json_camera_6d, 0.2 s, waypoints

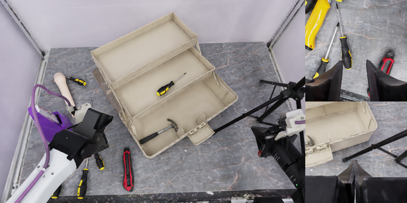R 303 79 624, -25 -67 69, 96 -25 11, 0. L -196 146 738, -19 1 98, 92 -34 18, 34. Camera 842, -1 -45 -89
{"right": {"position": [0.303, 0.079, 0.624], "rotation": [-0.099, -0.696, -0.711, 0.963, -0.246, 0.107], "gripper": 0.000}, "left": {"position": [-0.196, 0.146, 0.738], "rotation": [-0.331, -0.942, -0.059, 0.924, -0.336, 0.183], "gripper": 0.034}}

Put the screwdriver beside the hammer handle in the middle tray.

{"right": {"position": [0.302, 0.079, 0.624], "rotation": [-0.100, -0.696, -0.711, 0.963, -0.247, 0.107], "gripper": 0.000}, "left": {"position": [-0.207, 0.157, 0.755], "rotation": [-0.372, -0.927, -0.039, 0.891, -0.369, 0.263], "gripper": 0.034}}
